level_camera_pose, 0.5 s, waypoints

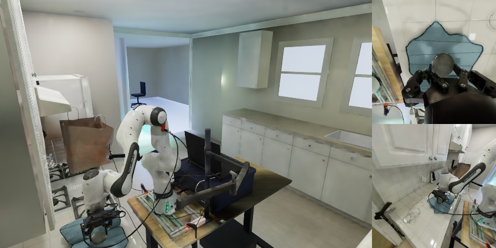R -431 826 861, -2 100 1, -84 -1 -55, 71. Camera 887, 0 28 96, 100 0 0
R392706465498600501416499445071

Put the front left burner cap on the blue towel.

R395708465500600500417500444045
